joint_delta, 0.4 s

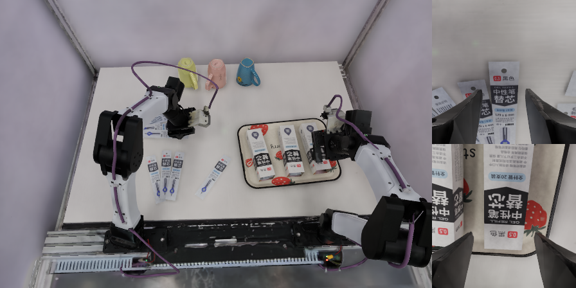R joints -12 70 42 -35 -9 -17, 253 -336 89, 47 7 -88, 14 -99 -1, 73. L joints -17 120 87 -48 16 75, 397 169 33, 5 -31 -95, -100 5 -7, 48. Camera -115 39 907, 46 0 -89, -3 -100 -1

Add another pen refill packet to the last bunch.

R500500500500500500501 L505506519485518515501
